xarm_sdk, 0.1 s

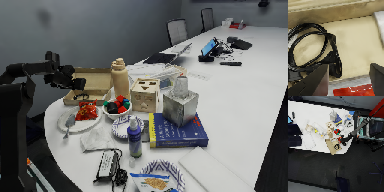R 425 429 136, 63 26 -73, 38 -92 1, 32. Camera 67 -349 538, 65 55 -53, 62 -78 -4
arm.set_servo_cartesian([424.8, 428.7, 135.8, 179.2, -43.0, 23.2])
arm.set_gripper_position(313)

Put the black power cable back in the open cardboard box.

arm.set_servo_cartesian([423.0, 428.6, 138.1, 179.1, -42.7, 23.0])
arm.set_gripper_position(327)
